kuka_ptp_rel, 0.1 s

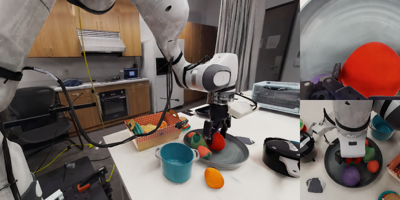R joints -7 33 -6 -107 4 138 -95, 618 -142 55, -3 -2 -100, -99 16 2, 88. Camera 127 -328 374, 60 76 -27, 77 -63 -5

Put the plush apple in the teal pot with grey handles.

PTP_REL {A1 -0.16, A2 0.01, A3 0.15, A4 0.03, A5 -0.04, A6 0.06, A7 0.03}
GRIP(87.8)
